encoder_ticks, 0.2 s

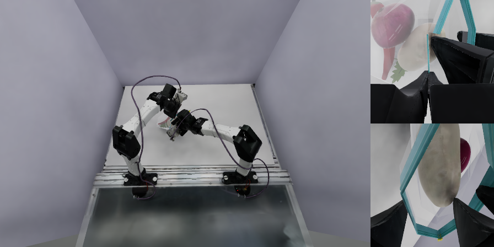R joints 51 103 74 -17 5 -87, 343 48 136, 49 49 -72, 49 53 69, 57. L joints -30 103 98 -59 7 9, 347 92 182, 31 -33 -89, -66 -75 5, 1. Camera -152 13 951, 50 1 -87, -1 -100 -2
2633,3219,2887,1860,2104,1060,57,1711,3223,3168,1375,2133,2153,1

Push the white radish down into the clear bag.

2636,3181,2874,1834,2102,1057,58,1711,3223,3168,1375,2134,2153,0
